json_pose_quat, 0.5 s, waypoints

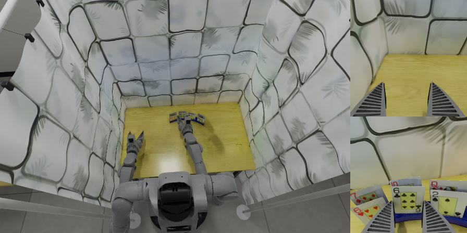R 622 -85 63, 87 9 -49, 0 -98 -17, 58. L 494 273 101, 86 0 -50, 1 -100 1, 89. Camera -147 -12 1447, 49 -1 -87, -6 -100 -3
{"right": {"position": [0.622, -0.085, 0.063], "rotation": [0.076, -0.863, 0.044, -0.497], "gripper": 0.058}, "left": {"position": [0.494, 0.273, 0.101], "rotation": [0.001, 0.867, 0.005, 0.498], "gripper": 0.089}}

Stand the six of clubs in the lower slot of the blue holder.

{"right": {"position": [0.623, -0.085, 0.053], "rotation": [0.040, -0.867, 0.026, -0.496], "gripper": 0.048}, "left": {"gripper": 0.090}}
